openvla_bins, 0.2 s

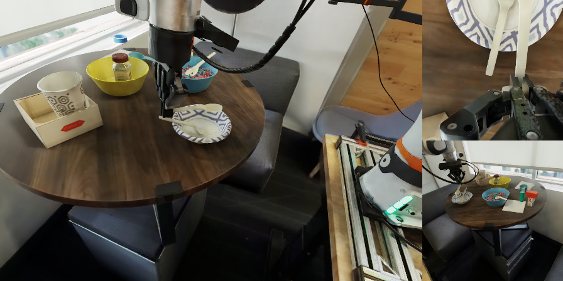R -96 -65 474, -19 76 62, 47 63 -62, 9. Camera 379, 10 -74 -67

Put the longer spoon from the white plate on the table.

127 131 125 128 128 128 0
